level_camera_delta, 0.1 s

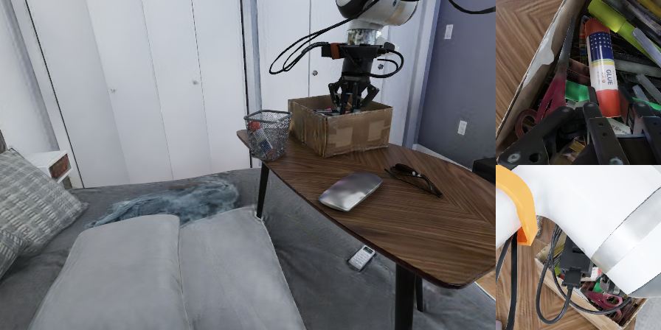R 261 236 811, -17 97 -19, -74 0 67, 26. Camera 313, -2 41 91, 100 5 0

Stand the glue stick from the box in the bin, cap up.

R500500500500500500474
